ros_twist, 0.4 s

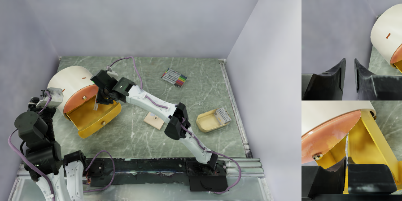R 282 226 184, 43 51 -74, 10 -84 -53, 3. L 159 402 365, 90 42 -9, 27 -72 -64, 19. Camera -180 10 948, 52 -4 -85, -1 -100 4

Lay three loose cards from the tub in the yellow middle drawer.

right_twist: {linear: {x: 0.000, y: 0.000, z: 0.001}, angular: {x: 0.00, y: 0.01, z: 0.00}}
right_gripper: {position: 0.000}
left_twist: {linear: {x: 0.000, y: 0.000, z: 0.000}, angular: {x: 0.00, y: 0.00, z: 0.00}}
left_gripper: {position: 0.020}
